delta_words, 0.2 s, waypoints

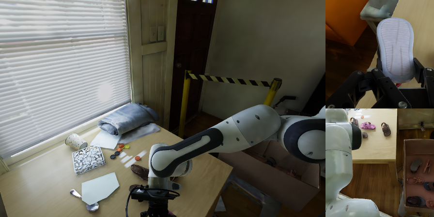R 1 695 226, 0 59 -81, -89 36 27, 48. Camera 754, 2 52 85, 100 -3 0

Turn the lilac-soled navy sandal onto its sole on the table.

R right 33 up 61 away 46 tipaway 6 ccw 1 tipright 3 close 40
